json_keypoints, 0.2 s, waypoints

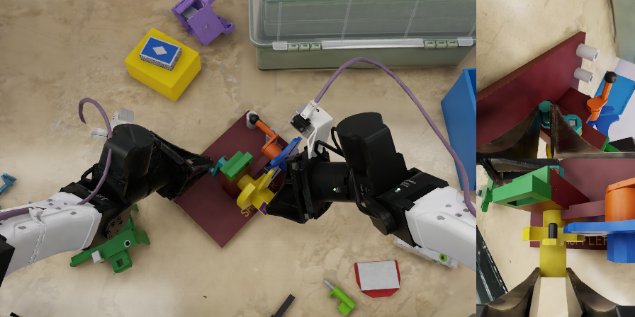R 238 -49 84, 23 79 -56, 59 -57 -57, 28. L 314 73 50, 61 -46 -64, 47 -44 76, 14. Camera 1 1 849, 38 1 -93, 0 -100 -1
{"right": {"points": [210.3, -144.9, 151.6, 223.4, -35.8, 97.7, 251.7, -63.2, 70.5]}, "left": {"points": [240.7, 127.9, 127.4, 322.2, 65.4, 63.0, 306.5, 80.4, 37.4]}}

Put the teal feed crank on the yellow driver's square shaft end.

{"right": {"points": [210.4, -145.1, 151.6, 231.6, -44.0, 89.8, 243.5, -55.4, 78.4]}, "left": {"points": [240.7, 127.9, 127.4, 319.0, 68.5, 57.8, 309.6, 77.3, 42.6]}}
